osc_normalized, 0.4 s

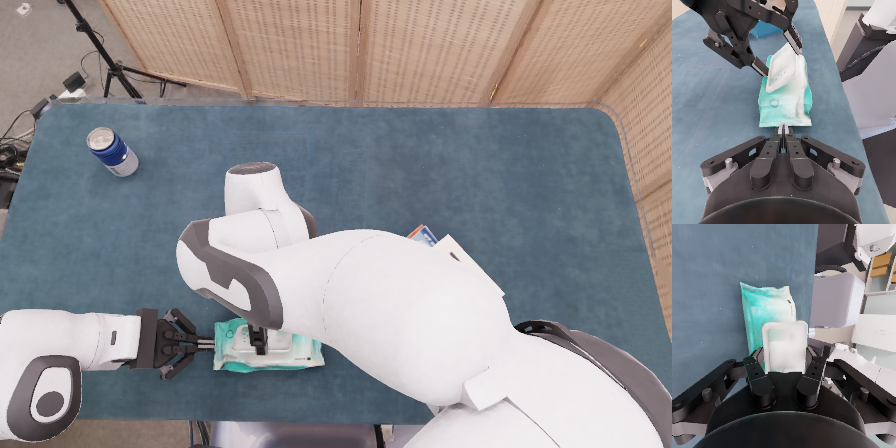R 327 130 70, -63 -5 -78, -77 -11 63, 63. L 296 249 28, 12 -67 -73, -98 -18 0, 1. Camera 262 -13 864, 35 5 -94, 13 -99 0

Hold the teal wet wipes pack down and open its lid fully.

[-0.002, 0.000, 0.002, -0.001, 0.000, -0.005, -0.18, 0.001, -0.001, -0.004, 0.000, 0.000, 0.000, 0.99]
